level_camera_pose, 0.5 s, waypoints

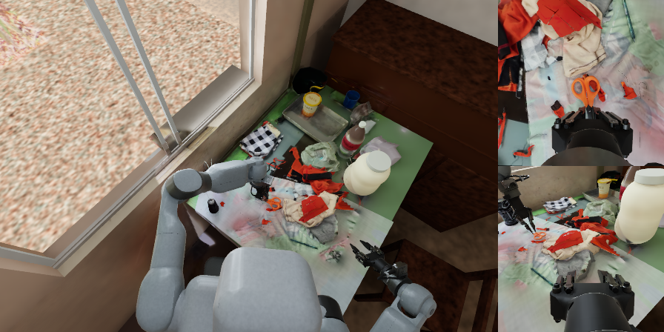R 462 1146 220, -27 66 70, 95 7 30, 49. L 97 1273 459, 26 96 -13, -43 0 -90, 16. Camera 1305, 1 89 46, 100 -1 0
R616787305473566570595507530049 L524818365526596487457500410016

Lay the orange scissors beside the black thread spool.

R602793304459589522585528545024 L501813362529596501503500400000
